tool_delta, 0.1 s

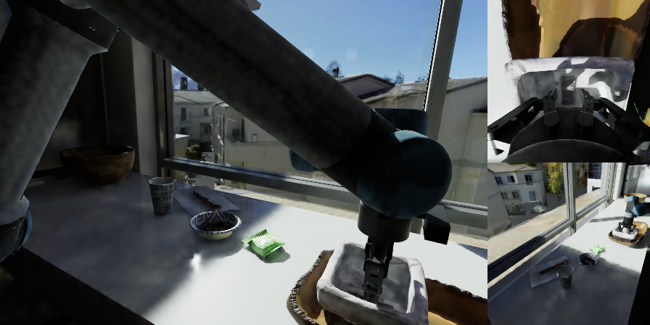R 228 308 396, 0 100 0, -52 0 -85, 50. Camera 380, 0 22 98, 100 -2 0

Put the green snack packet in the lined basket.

R497500433500500499503
